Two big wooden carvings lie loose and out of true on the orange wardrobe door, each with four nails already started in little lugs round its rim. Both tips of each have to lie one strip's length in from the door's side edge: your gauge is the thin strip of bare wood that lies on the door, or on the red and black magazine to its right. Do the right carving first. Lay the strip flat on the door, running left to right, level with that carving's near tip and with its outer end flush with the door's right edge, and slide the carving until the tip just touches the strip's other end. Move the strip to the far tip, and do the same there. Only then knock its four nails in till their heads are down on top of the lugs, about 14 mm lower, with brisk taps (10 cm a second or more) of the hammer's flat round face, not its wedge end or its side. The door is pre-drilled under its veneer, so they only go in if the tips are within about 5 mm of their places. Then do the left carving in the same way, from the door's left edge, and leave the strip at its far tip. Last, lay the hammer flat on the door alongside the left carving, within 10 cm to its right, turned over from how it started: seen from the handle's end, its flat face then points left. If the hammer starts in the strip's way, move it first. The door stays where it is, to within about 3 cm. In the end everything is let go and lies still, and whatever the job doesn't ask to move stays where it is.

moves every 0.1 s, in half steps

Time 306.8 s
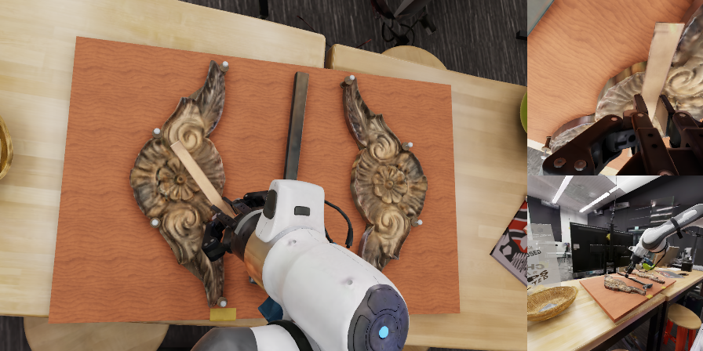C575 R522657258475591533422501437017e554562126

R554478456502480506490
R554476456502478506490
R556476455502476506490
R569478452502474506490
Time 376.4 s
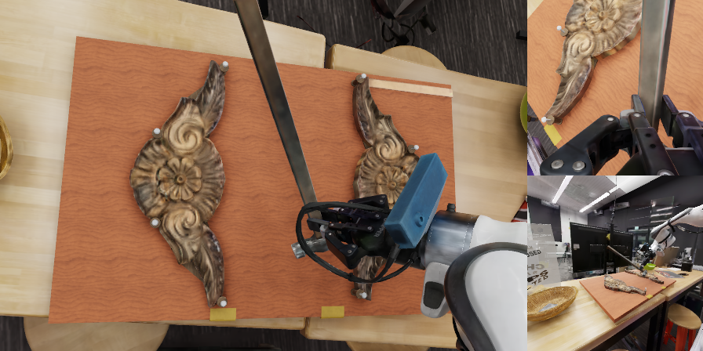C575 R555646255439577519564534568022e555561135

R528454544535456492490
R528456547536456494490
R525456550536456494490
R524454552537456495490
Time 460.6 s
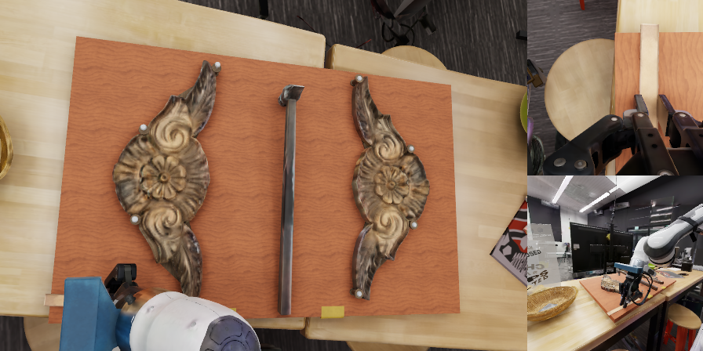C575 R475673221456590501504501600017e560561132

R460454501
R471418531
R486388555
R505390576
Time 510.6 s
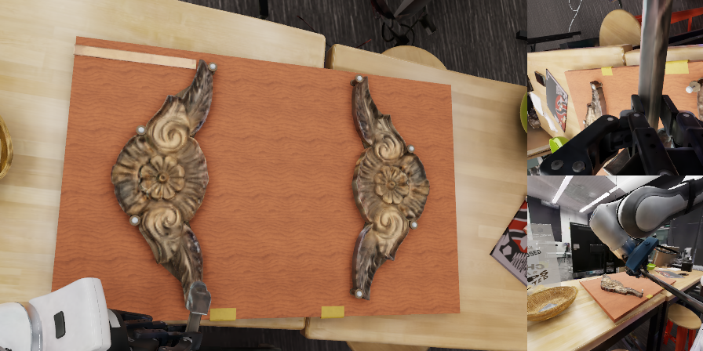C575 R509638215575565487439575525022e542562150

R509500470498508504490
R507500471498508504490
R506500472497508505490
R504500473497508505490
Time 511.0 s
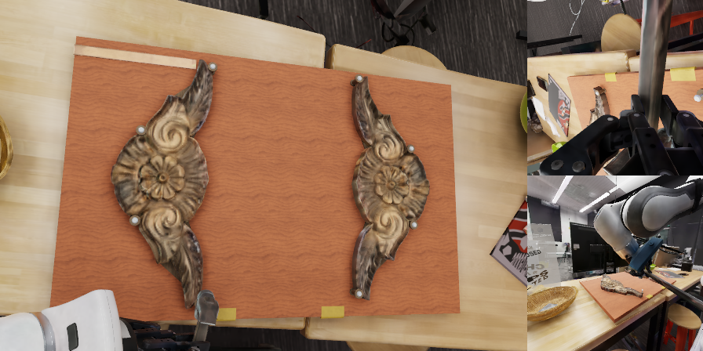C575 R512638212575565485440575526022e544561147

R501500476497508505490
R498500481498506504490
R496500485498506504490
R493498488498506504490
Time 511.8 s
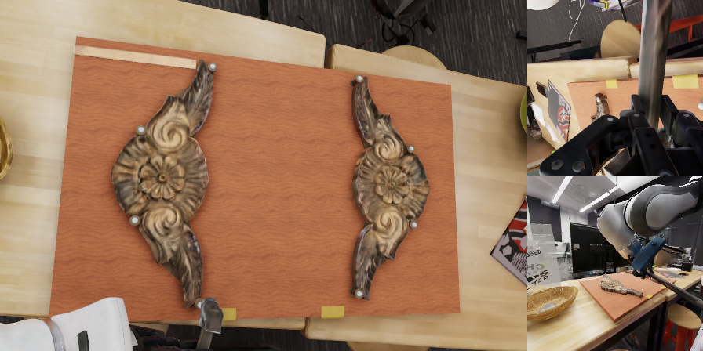C575 R513638209573566483439574527022e546561146

R492498496
R494498499
R496498501
R497496503
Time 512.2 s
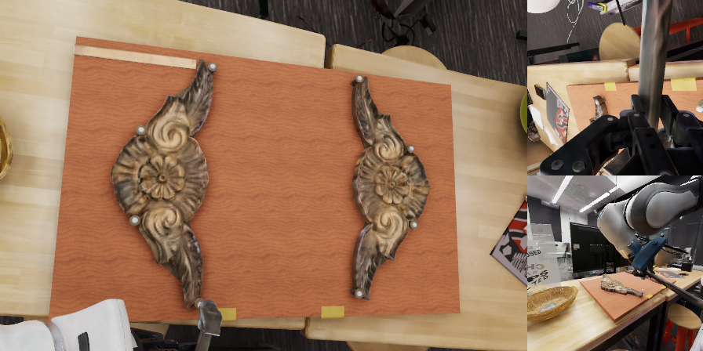C575 R512638209572567483438574527022e546561146

R497498503
R497498503
hold
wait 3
R498516494496500514490
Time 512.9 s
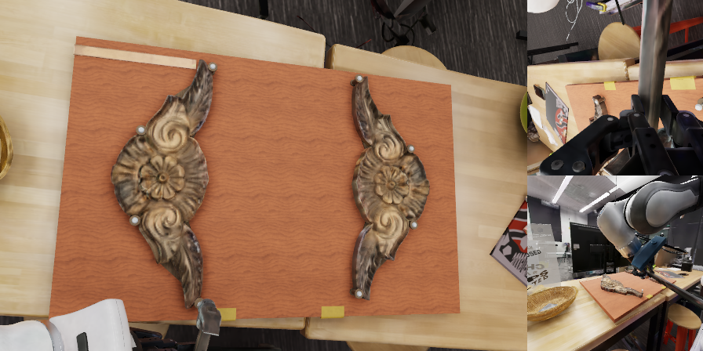C575 R512638209572567483438573527022e546561146

R496530485494500528490
R497558490487500519490
R505576493483498504490
R510566497485496497490
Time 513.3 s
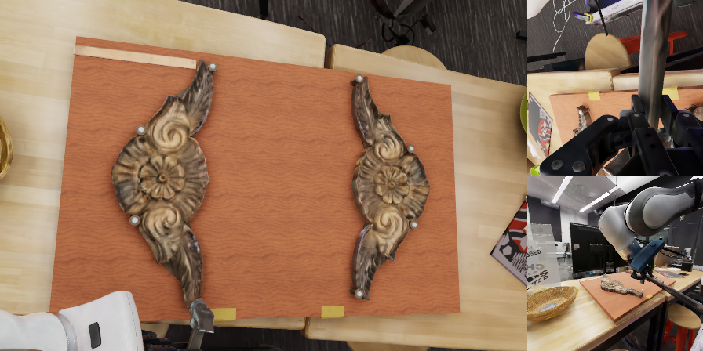C575 R510644208567571478433570525022e546561146

R504578502480496488490
R499586506476496483490
R499568506481498487490
R503524503494498499490
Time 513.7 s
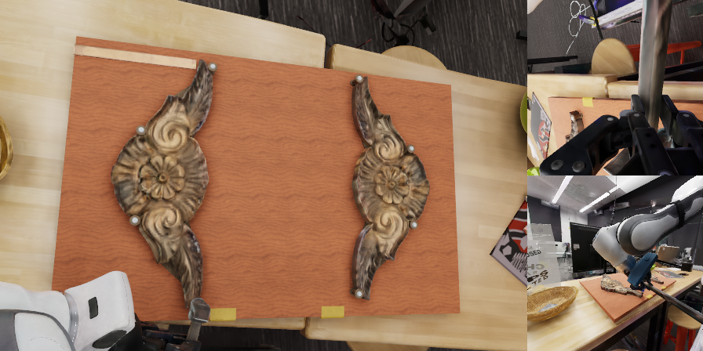C575 R510655208571565473438576518022e541562152

R506476501507498512490
R509434495518498522490
R512408490523498525490
R512454490511498514490
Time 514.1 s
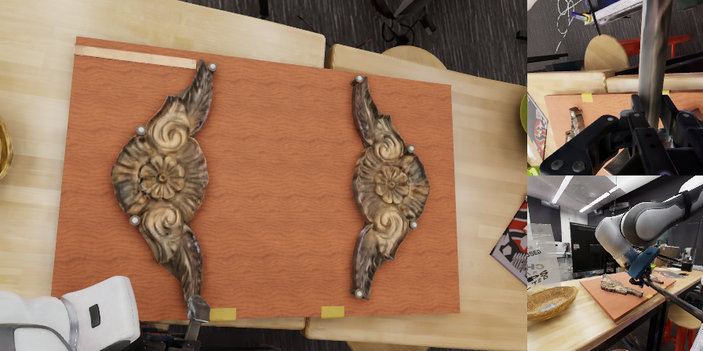C575 R509647209566571478433570524022e544562149

R511512488496498498490
R514540489488498492490
R509576495481498482490
R504590502478498479490
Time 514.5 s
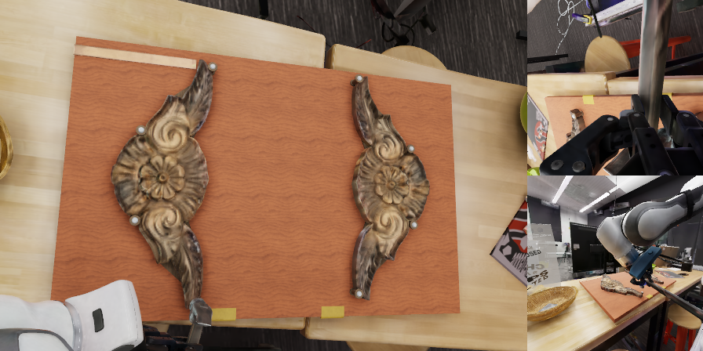C575 R510651208568569476435572522022e544562149

R500572503482498484490
R502508506497498490490
R505438506512498496490
R509394508523496500490
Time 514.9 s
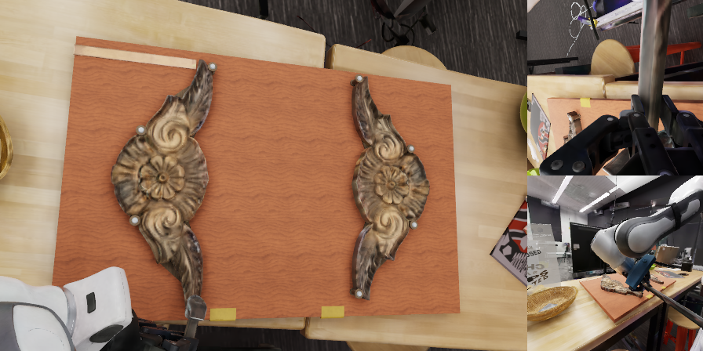C575 R509654209571565473438576520023e540563153

R521362504529496497490
R525388503525496495490
R526428500516496495490
R524466501509496492490
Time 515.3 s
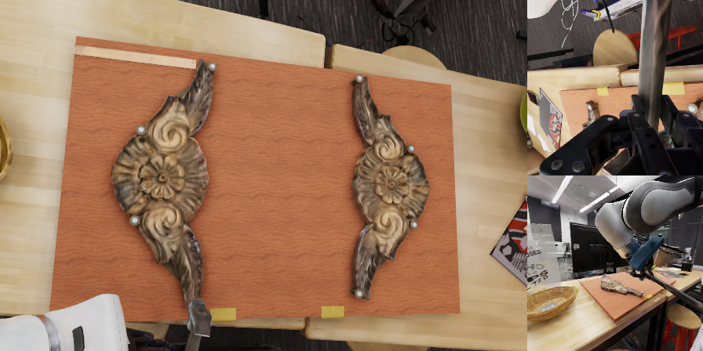C575 R509639208570569480436572527023e545561147

R521488504505498491490
R519494505502498490490
R519496505502496490490
R517498505502496493490
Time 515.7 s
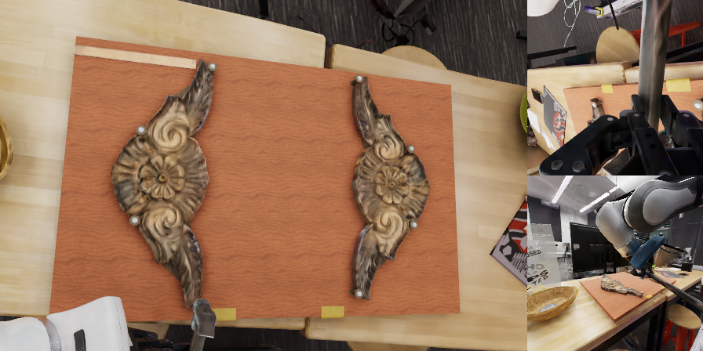C575 R510638209571568481437573528023e545561146

R511500501
R507500499
R503498497
hold
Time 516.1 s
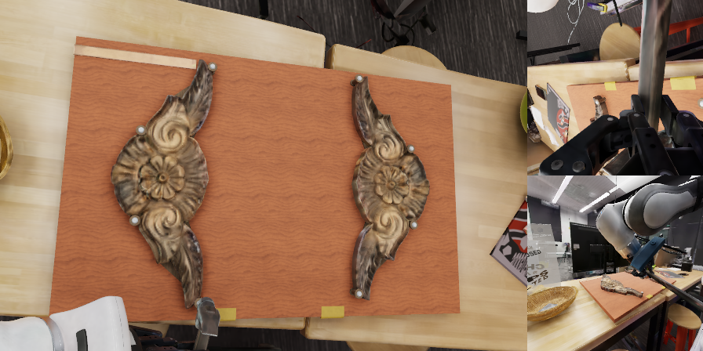C575 R512638209573566482439574527023e545561146

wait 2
R507502528499496514490
R514508556500494528490
R515512563500494531490
R520516579500494538490
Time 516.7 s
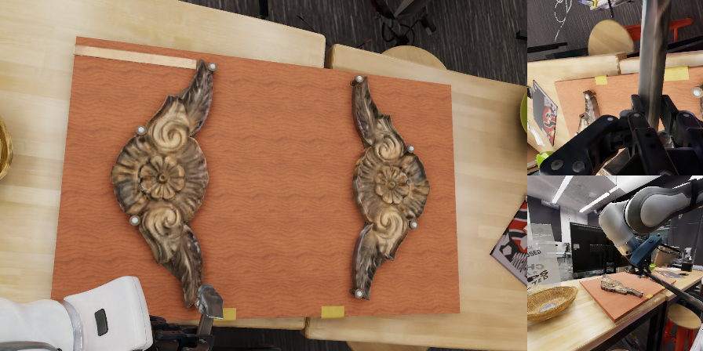C575 R513639215567573483432569526023e547561145

R522520585501492543490
R515520573503492539490
R515522576503492542490
R512522578501492546490
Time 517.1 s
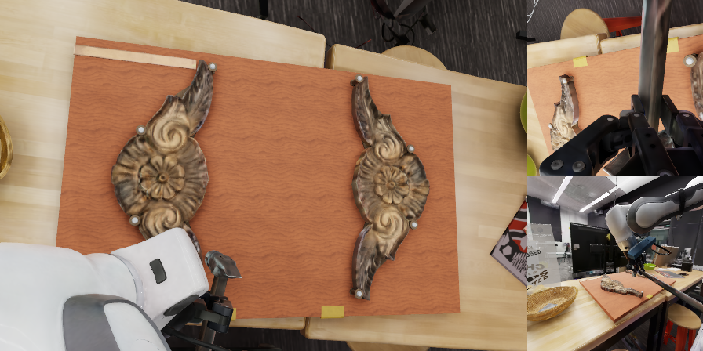C575 R517640227555583486421556523023e551561144

R506522567500494541490
R507522572498494545490
R503524577499494550490
R498520568500494544490
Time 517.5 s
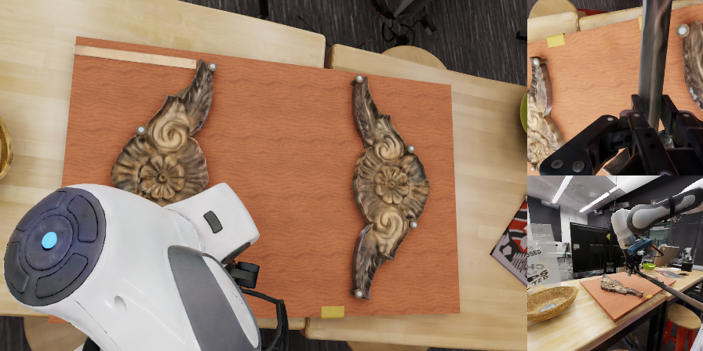C575 R521643237540591487411542519023e553561145

R501520574501496546490
R500518582502494550490
R496516575502496544490
R500518585502496544490
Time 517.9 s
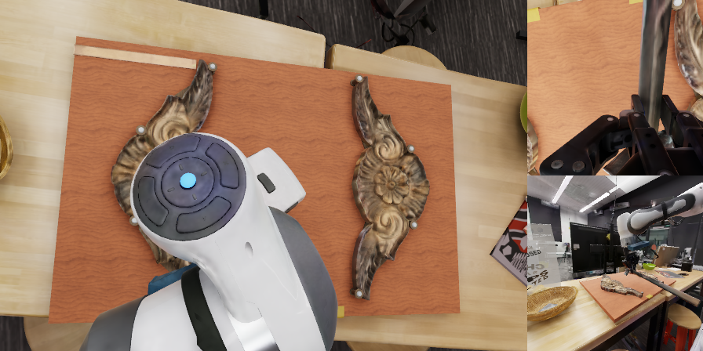C575 R524645246522597488404524515023e555561146

R500518595502496547490
R494516587503498542490
R498514599502498544490
R498512609504498546490
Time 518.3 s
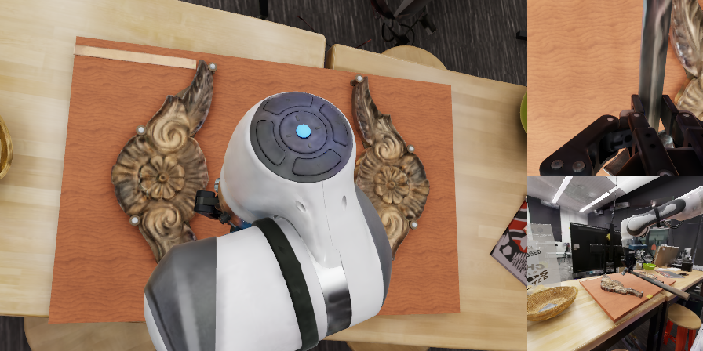C575 R526647254507599487401508511023e555561149

R495508602504498540490
R502508611506498542490
R503510618505498545490
R501508610506500539490
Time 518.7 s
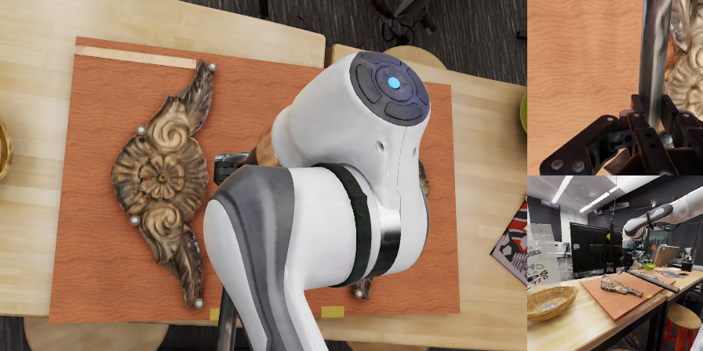C575 R527649265485598486401486507023e553562157

R508508617504500540490
R510510623504500543490
R506506609505500537490
R512506614503500539490
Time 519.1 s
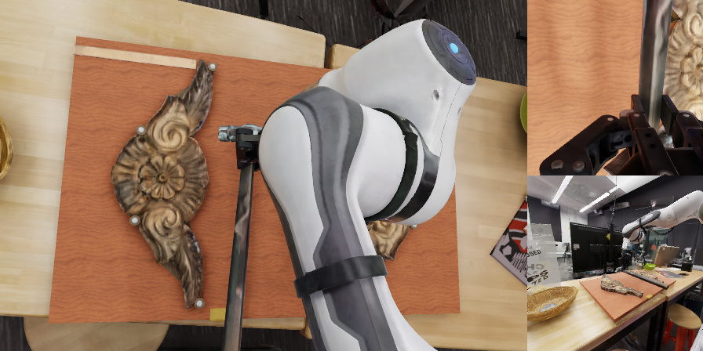C575 R530652276468594486405468504023e550566168

R512506616503498542490
R509502606502500537490
R515508614501498540490
R516514618502498544490
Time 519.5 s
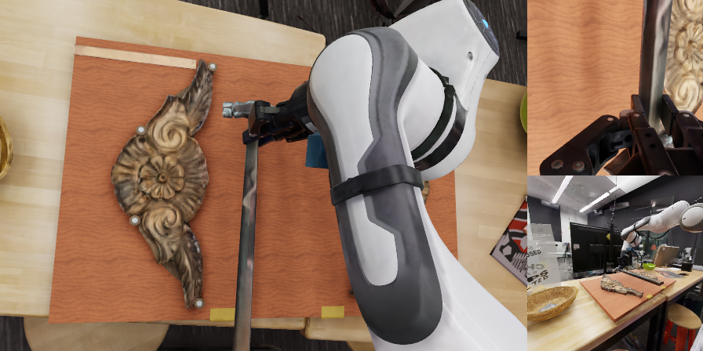C575 R531653286454587484411454502022e549570179

R512510601502500537490
R511532586503502526490
R506546567503504516490
R497536554502504512490
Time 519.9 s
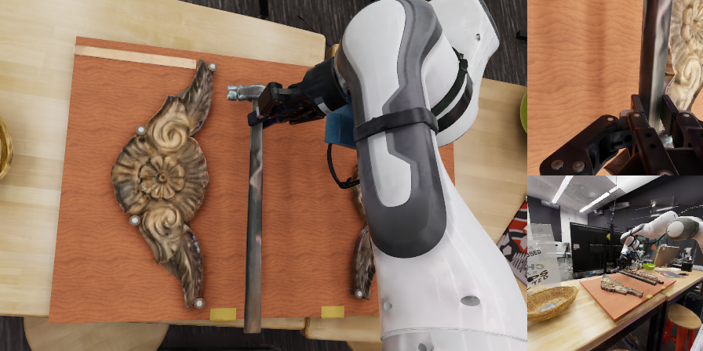C575 R534659295443581483418442499022e550578191

R494536543502506509490
R497532538502508509490
R498530535503508507490
R501522536503510507490
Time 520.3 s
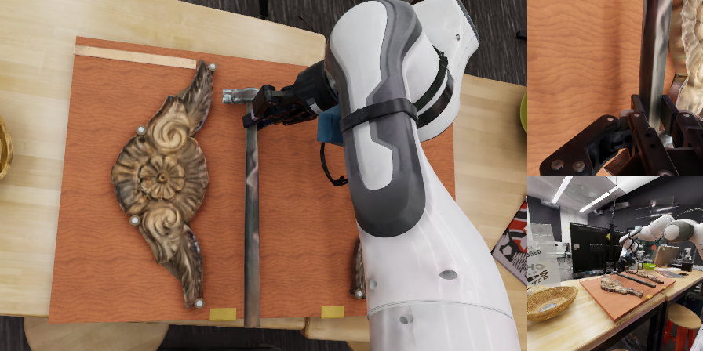C575 R533664295443580480419442498023e549581195

R502520537505510506490
R502520537506512508490
R502520537506512508490
R502520537506512508490
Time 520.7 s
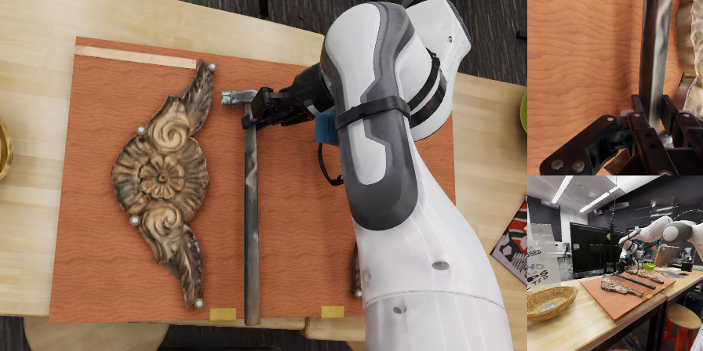C575 R533667295443580480419442498023e549582196

R501520536505512506490
R499520534505512506490
R501518533505512506490
R501514533505514506490
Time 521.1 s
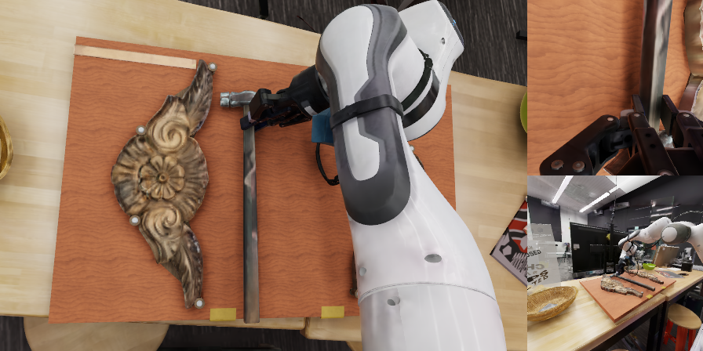C575 R533670296443580479419442498023e549583197

R502508532506514508490
R502504532506514508490
R501504530506514508490
R501504530505512506490
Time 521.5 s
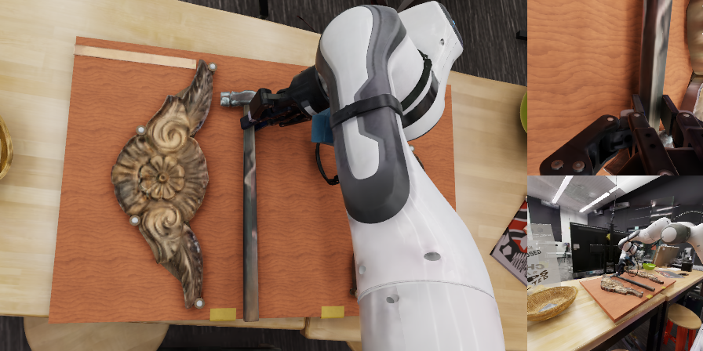C575 R533670296443580480419442498023e549583197

R500504528505512506490
R500504523504510505490
R500502516503508503490
R499500508
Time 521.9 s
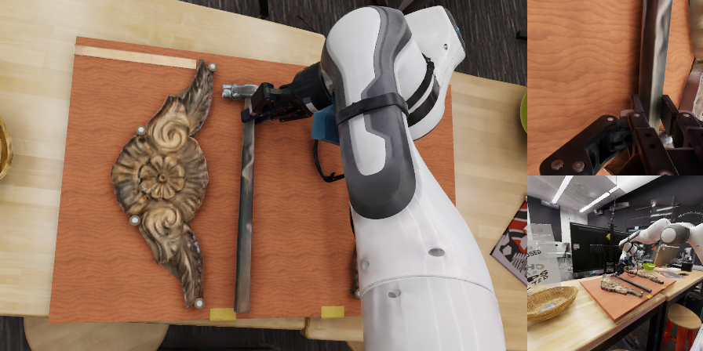C575 R533671300440579485420440500023e550584197

hold
hold
hold
R499498498498500501518
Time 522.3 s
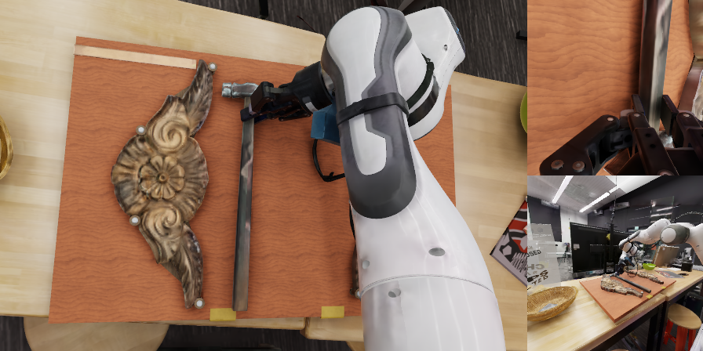C575 R533671300440579485421439500023e550584197

R502498499498500501518
R502498499500500500518
R503500497499500498510
R530468499
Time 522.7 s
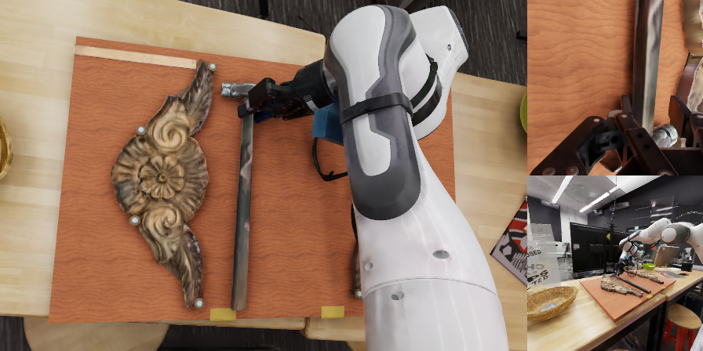C575 R533669300439578486421439501040e551583197

R555434502
R576402492
R590386481
R594384467496496495500
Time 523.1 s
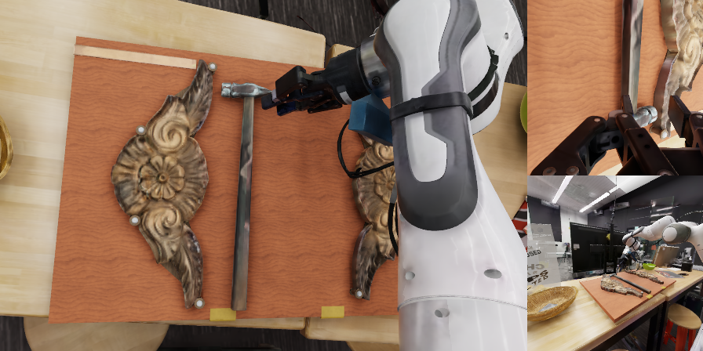C575 R542654300437577488423436501040e555582195

R594388460497496493500
R566428467495496491500
R539468479495496491500
R518502488495494491500
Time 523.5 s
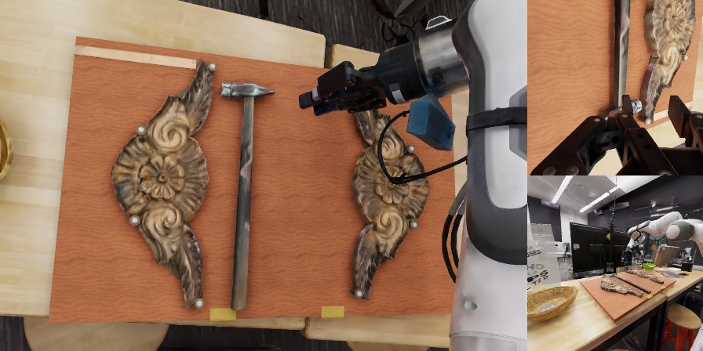C575 R551640297437576489423436501040e558579192

R508518491494494492500
R509522492494494492500
R509522492494494492500
R507518497497496493500
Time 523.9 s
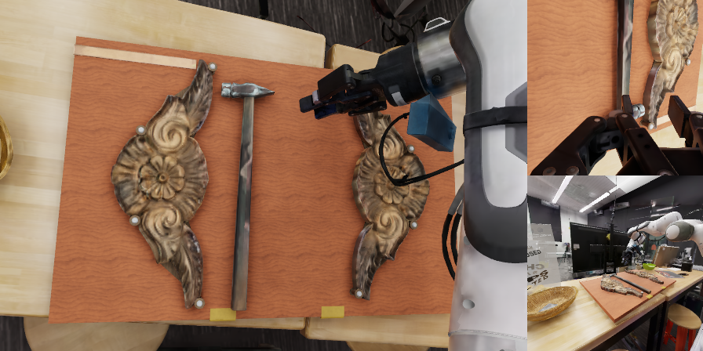C575 R551641296438577487422437501040e558579192

R506512501498496494500
R501506502
hold
hold
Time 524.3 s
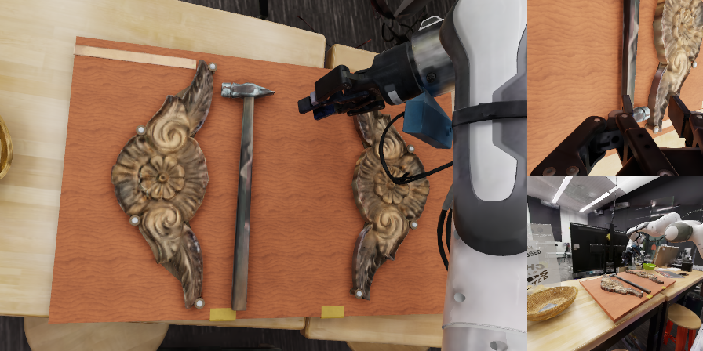C575 R551643296440578485421439501040e558580194

hold
hold
hold
hold
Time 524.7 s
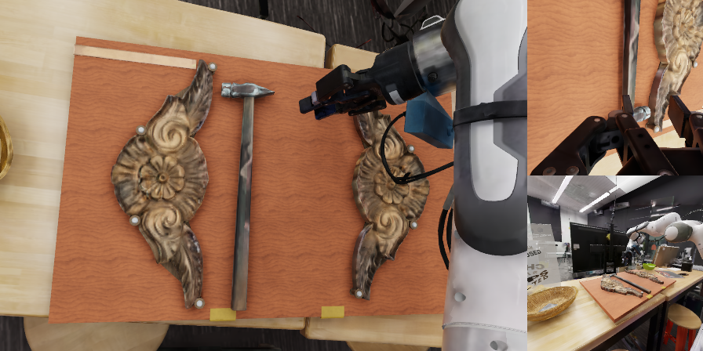C575 R552643296440579485420439501040e558580194

hold
hold
hold
hold
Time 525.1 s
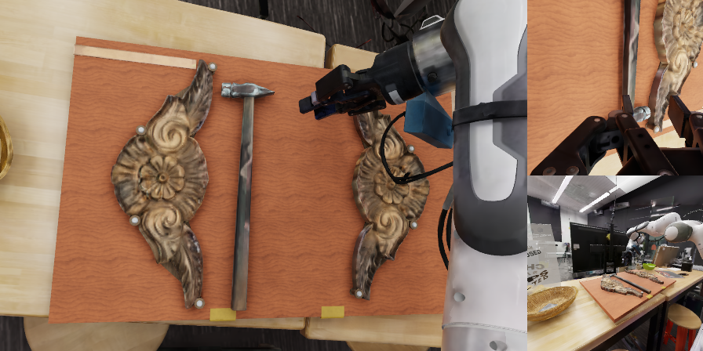C575 R552643296440579485420440501040e558580194

hold
hold
hold
hold
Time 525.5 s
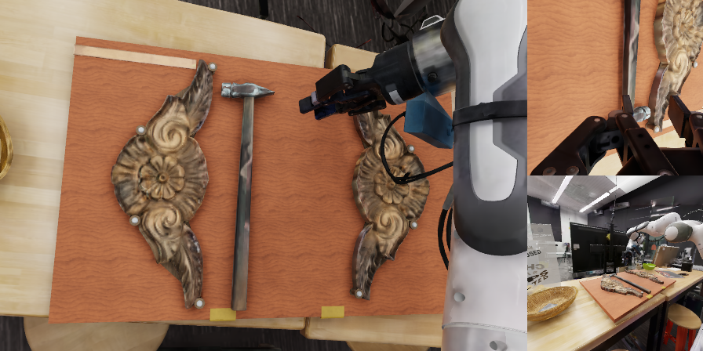C575 R552643296440579485420440501040e558580194

hold
hold
hold
hold
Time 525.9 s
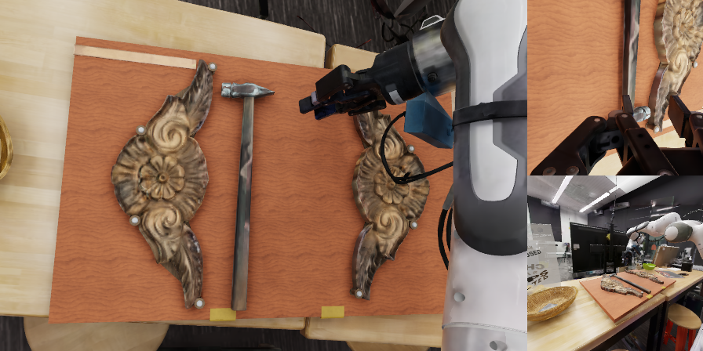C575 R552643296440579485420440501040e558580194

done
